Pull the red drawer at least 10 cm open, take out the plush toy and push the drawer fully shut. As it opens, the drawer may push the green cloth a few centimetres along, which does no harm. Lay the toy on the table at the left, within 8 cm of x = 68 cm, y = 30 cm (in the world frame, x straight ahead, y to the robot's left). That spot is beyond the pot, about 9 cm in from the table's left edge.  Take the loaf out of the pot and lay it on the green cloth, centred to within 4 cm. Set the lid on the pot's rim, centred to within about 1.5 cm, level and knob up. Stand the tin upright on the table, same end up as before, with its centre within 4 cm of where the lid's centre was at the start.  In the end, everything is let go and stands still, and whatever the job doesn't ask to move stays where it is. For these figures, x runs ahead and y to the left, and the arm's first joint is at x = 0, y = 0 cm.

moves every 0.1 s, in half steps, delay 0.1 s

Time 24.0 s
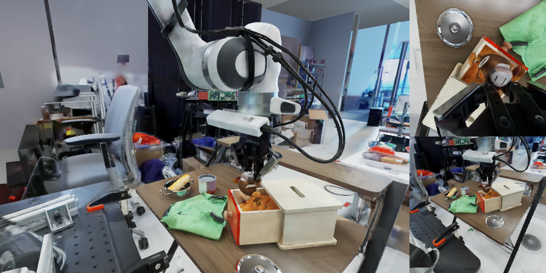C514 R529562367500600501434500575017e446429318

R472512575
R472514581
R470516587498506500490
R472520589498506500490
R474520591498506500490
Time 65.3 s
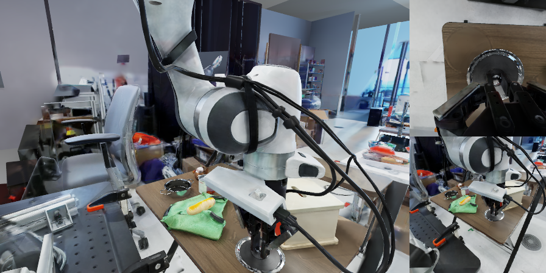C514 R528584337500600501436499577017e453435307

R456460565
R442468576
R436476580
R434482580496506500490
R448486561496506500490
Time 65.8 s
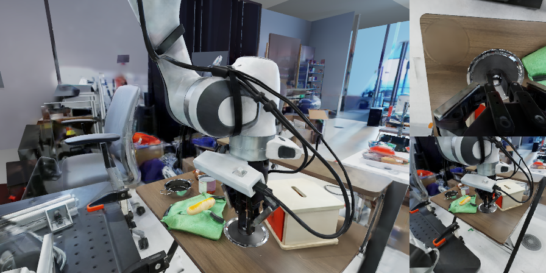C514 R523580348500600502434498575017e450432311

R452486559496506500490
R454486561498506498490
R450486569498506498490
R457486557498506498490
R456486563498504496490
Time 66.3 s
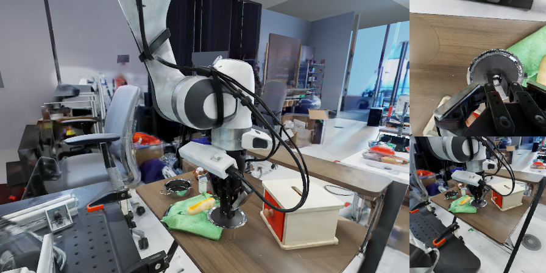C514 R513580363498600501435498576017e447430318

R454486565498504496490
R450488573498506496490
R460488559498506496490
R458488561498504496490
R458488563498504496490
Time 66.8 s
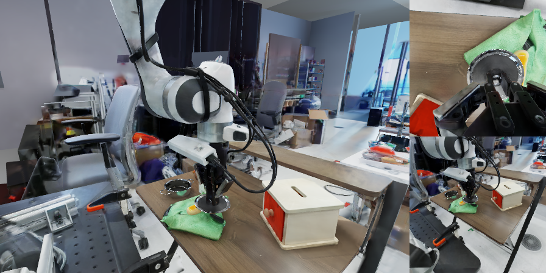C514 R505579375498600501435498576017e445430324

R454488569498504496490
R461488557498506496490
R460488563498506496490
R460488567498506496490
R458488575498504496490
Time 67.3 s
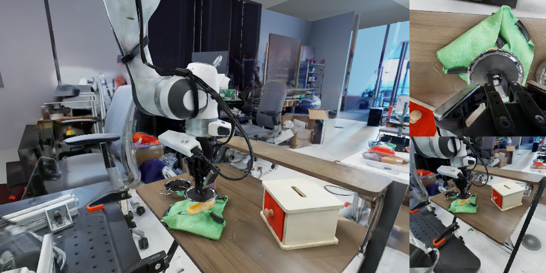C514 R497579387498600501435498576017e442430329

R468488563498504496490
R468490567498504496490
R466492569498504496490
R462494577498504498490
R468496565496504498490
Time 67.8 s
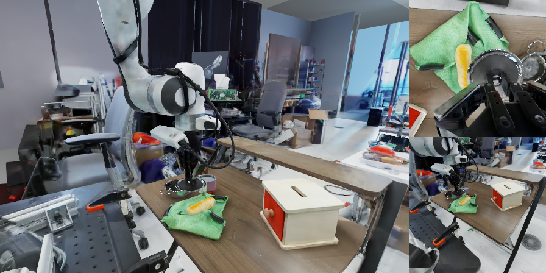C514 R488577401499600502435498576017e438430335

R466500567496506498490
R464502573496506498490
R460506579496506500490
R470506567496504500490
R475524557494504500490
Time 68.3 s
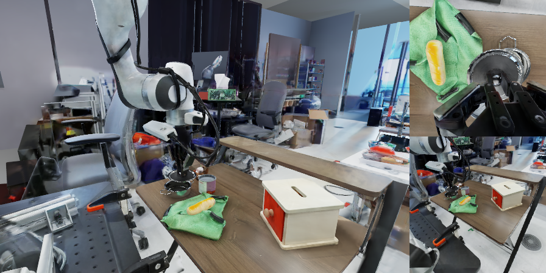C514 R481576412500600502435498576017e435430340

R483538544496506500490
R489546538496506498490
R495544530496504498490
R503542524496504496490
R508538518496504496490
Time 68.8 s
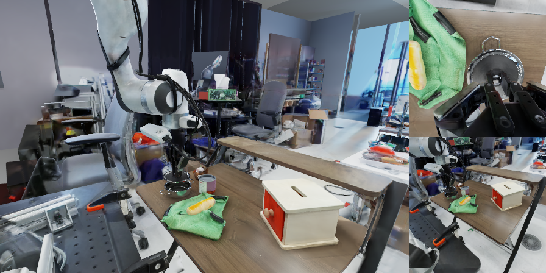C514 R475581420498600501435498576017e435435346

R512534514498504496490
R512532512498504494490
R512526512498504494490
R510526514500502494490
R510526514500502494490
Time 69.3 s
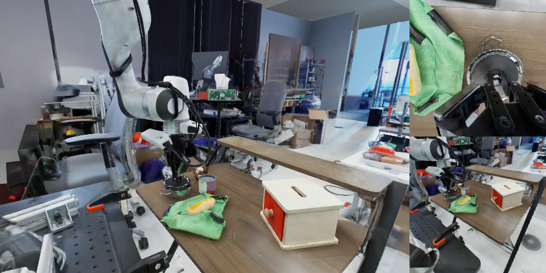C514 R475586420497600500436498576017e437438348

R510526514500502494490
R510522512500502494490
R510516512498502494490
R510512512498502494490
R510508512498502492490
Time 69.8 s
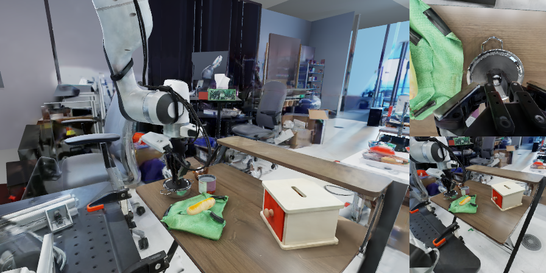C514 R475588420497600501436497577017e437440349

R510508512498502492490
R510508512498502494490
R508508510
R506506508
R504504502
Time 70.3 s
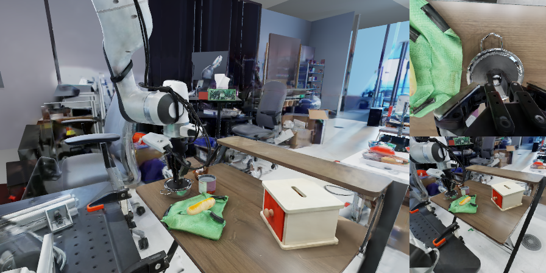C514 R476589422499600500436499577017e437441350

hold
hold
hold
hold
R498498498500500500539
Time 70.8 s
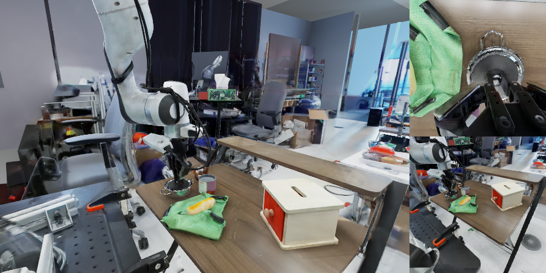C514 R476589422500600500436500577017e437441350

R498496498500500500539
R498496498500500500539
R498494498500500500530
R498478496500500500521
R496464494500500500512
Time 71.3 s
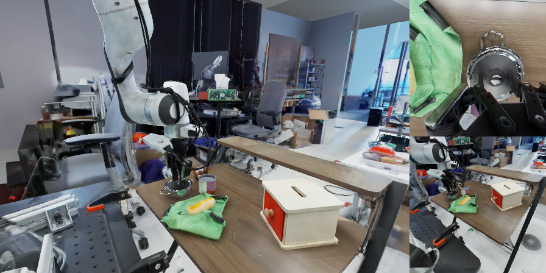C514 R476589422500600500436500577048e437441350

R516432494500498500531
R536404491500496500527
R558412490498492502524
R574432492498490504515
R576458496498488506507
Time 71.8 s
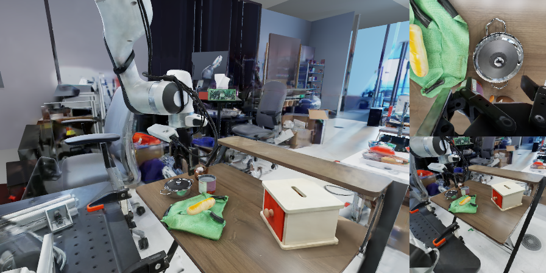C514 R482581423502600501436501577077e436437348

R562480500498490508500
R548492505500490508500
R536500511500490510500
R528502511500492510500
R524502511500492510500
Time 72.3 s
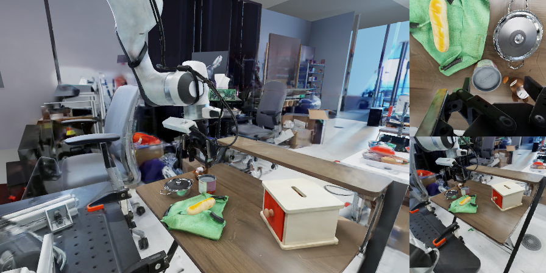C514 R496574422504600500433503574083e439438345

R518502510502494510500
R514502508502494510500
R512500508502494510500
R510500508500494510500
R510500508500494510500
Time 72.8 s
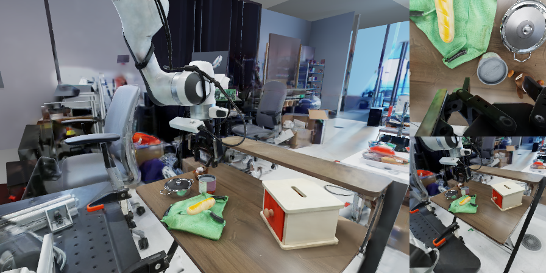C514 R501574423504600500432503573083e441440345

R506500508502494510500
R500502506502496510500
R496502504502496510500
R492502502502496510500
R492500504502496510500
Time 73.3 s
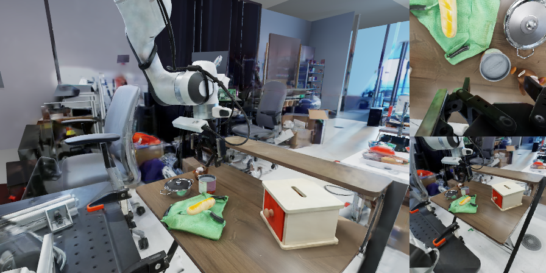C514 R504574423505600500431503572083e442442345

R490500504502496510500
R494500502500496510500
R496502500500498506500
R500502502
hold
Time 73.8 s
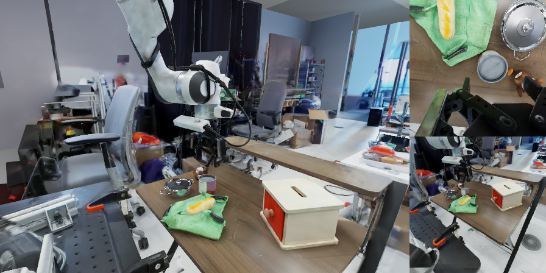C514 R503574424500600500430500571083e443442345

hold
hold
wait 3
R500514500
R502530502
R504558504
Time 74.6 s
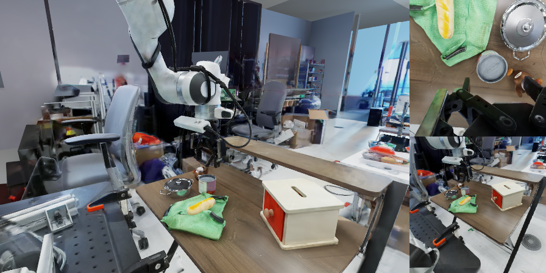C514 R502575424499600500430499571083e444444345

R506582506
R508590506
R510588506
R510568506502498494500
R510548506502498492500
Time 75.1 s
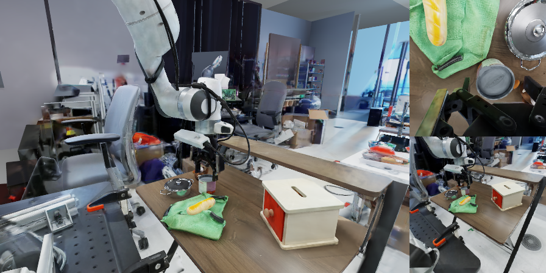C514 R501586423496600499430498572083e446450347

R512526506502498492500
R512510506502498492500
R512502506502498492500
R512500504502498492500
R512502504502498492500
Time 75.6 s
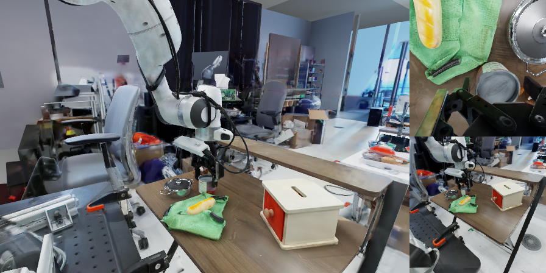C514 R501592423496600500431498572083e447454349

R510502504502498492500
R508502502500498492500
R504504498
R500502496500500496460
R498502496500500498460
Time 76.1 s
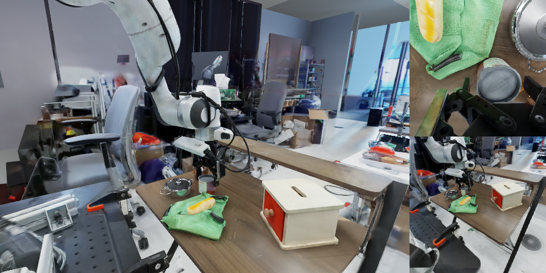C514 R502592424499600500430499571083e447454350

R498500494500502500460
R498500494500502500460
R498500496500502500460
R498500496500502500460
R496500494500502502460
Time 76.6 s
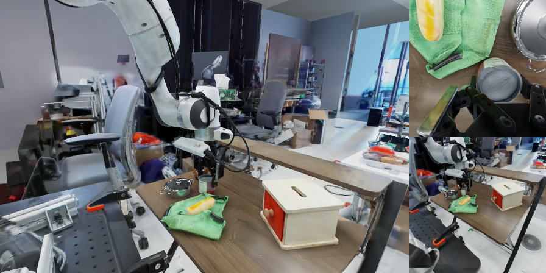C514 R502592424500600501429500570065e447454350

R496500494
R496500494
R496500496
R496500496
R494486494
R492472492
R492444492
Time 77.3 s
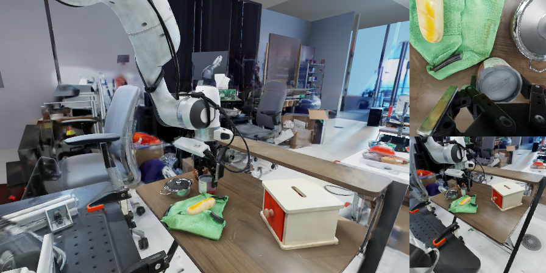C514 R502592423500600500430500571065e447453349

R492418496
R496416504
R498422506
R496446504
R494466502
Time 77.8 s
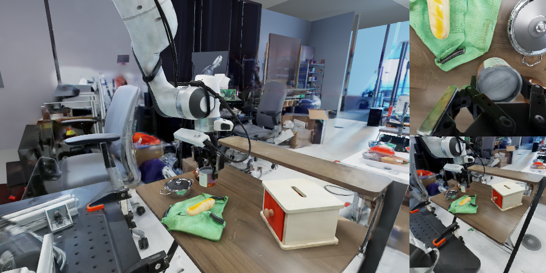C514 R503584423501600501430500571065e445448347

R492480502
R492484502
R492484504
R494482506
R498486506
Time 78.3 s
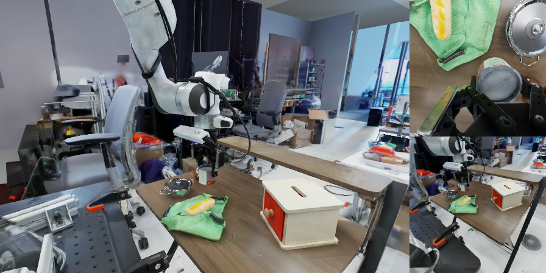C514 R502582423501600501430500571065e445446346

R500490506
R502496504
R502502502
R502504502
R504504502
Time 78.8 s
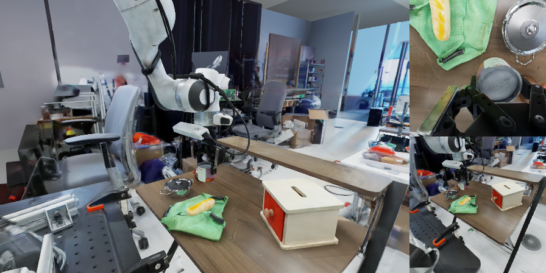C514 R502579423499600500430499572065e444445346

R504504502
R504504502
R504504502
R504504502
R502504502
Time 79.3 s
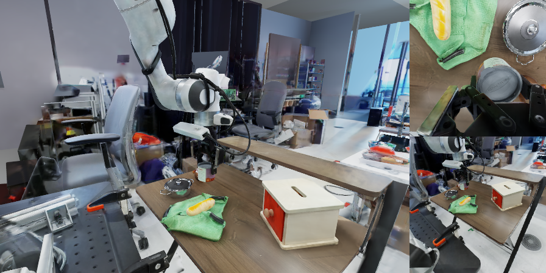C514 R502579423499600501430499571064e444445346

R502504502
R502506502
R502506502
R502504502
hold
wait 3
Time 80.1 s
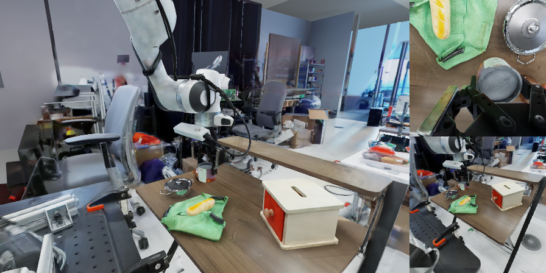C514 R502580424499600501430499571064e444445346

hold
R498484500
R498470500
R505440478
R509412456498502500490
R514424428
R513446404
R507476388498502500490
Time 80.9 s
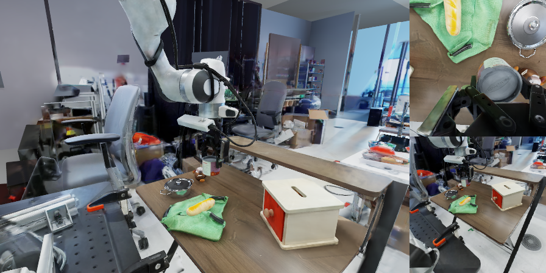C514 R507572420500600501430499572064e444442343

R498492408
R498498412
R502498416504502498490
R508498408504502496490
R504494424504502496490
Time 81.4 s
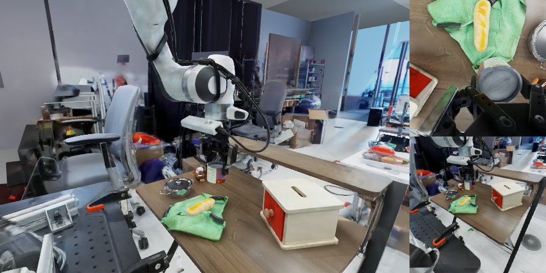C514 R510572405498600498431500572064e444437337

R506494420
R506494418504502496490
R508496408
R504494426
R504494422504502496490
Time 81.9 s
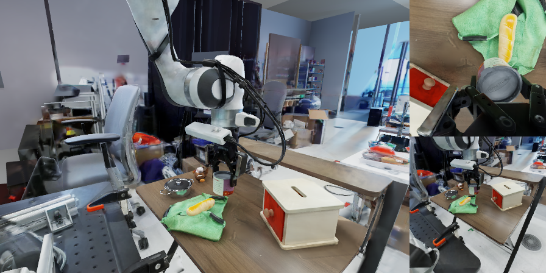C514 R515574389498600499432500573064e446435331

R506494420
R508496410502504496490
R504492428
R504494426
R506494424504502496490
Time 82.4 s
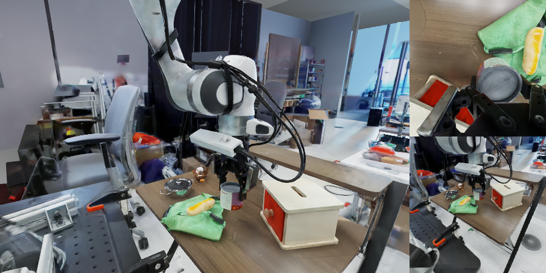C514 R519576375498600498433500575064e448434325

R510496412504502496490
R504494428504502496490
R506494424504502496490
R506494424504502496490
R510496416502502494490
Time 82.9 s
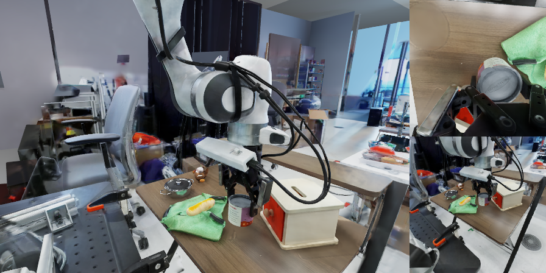C514 R523578362498600499434499575064e449433320

R504494432502502494490
R506494428502502494490
R506496426
R510498418
R506496434
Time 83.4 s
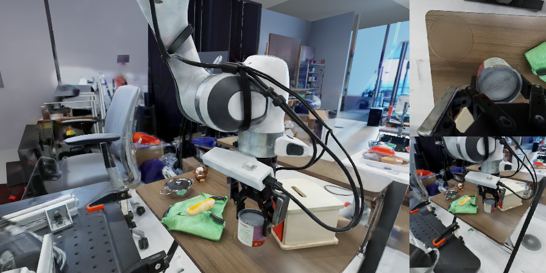C514 R527579348498600499435500576064e450433315

R501514450504502496490
R497528468
R495540480
R496542486
R498540492
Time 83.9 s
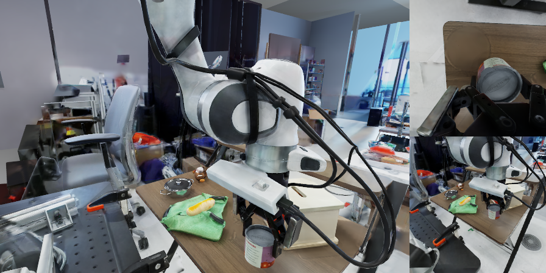C514 R528583338498600499436499577064e452435311

R500532496
R504526500
R506522502502500494490
R508518502502500494490
R508518502
